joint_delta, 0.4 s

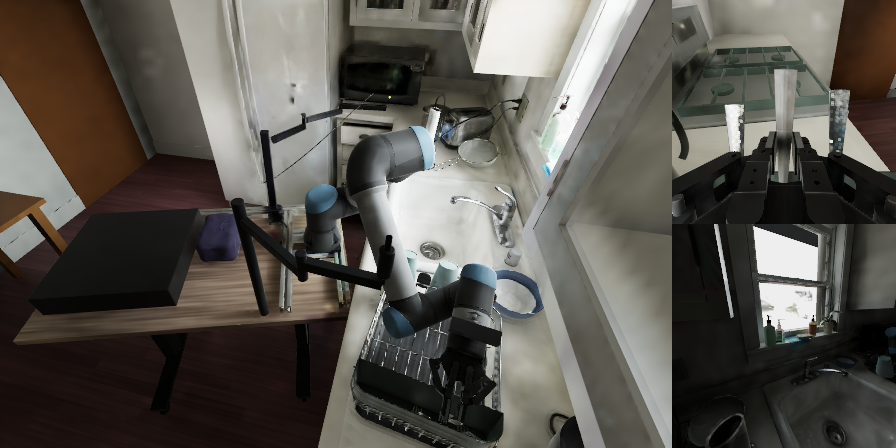R joints -251 -51 93 -193 -132 20, 216 -736 201, -43 -83 -36, -89 46 0, 14. Camera -25 -951 877, 6 75 -66, 100 -8 0

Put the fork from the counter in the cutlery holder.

R500501500501500500486
